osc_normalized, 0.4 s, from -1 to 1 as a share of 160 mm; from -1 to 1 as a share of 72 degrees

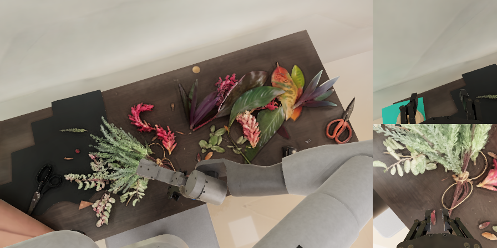R 204 -121 69, 21 29 -93, 83 -56 1, 20. L 475 338 249, 81 -19 -56, -25 -97 -3, 72. Camera 115 -140 1018, 26 -8 -96, -28 -96 0

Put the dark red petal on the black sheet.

[-0.059, -0.060, -0.150, -0.001, 0.002, 0.000, 0.49, 0.000, 0.000, 0.000, 0.000, 0.000, 0.000, -1.00]
